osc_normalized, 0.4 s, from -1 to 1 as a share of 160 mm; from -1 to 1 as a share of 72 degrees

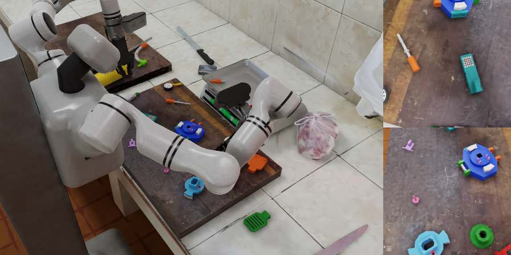R 312 -246 192, -1 47 -88, 100 0 -1, 62. L 267 263 176, 1 -23 -97, -95 -31 6, 24. Camera -221 -833 1010, 42 60 -68, 82 -58 0

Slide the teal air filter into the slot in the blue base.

[0.104, 0.303, -0.193, 0.034, 0.002, 0.045, -1.00, -0.066, -0.183, -0.237, 0.101, 0.021, 0.104, 0.25]
